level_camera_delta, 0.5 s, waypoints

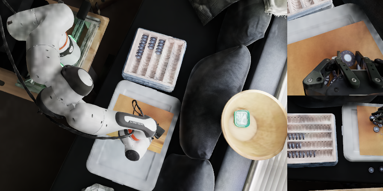R 60 1362 138, 33 80 51, 77 9 -64, 41. Camera 1200, 0 98 22, 100 0 0

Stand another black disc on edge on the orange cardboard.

R462454530460487510460
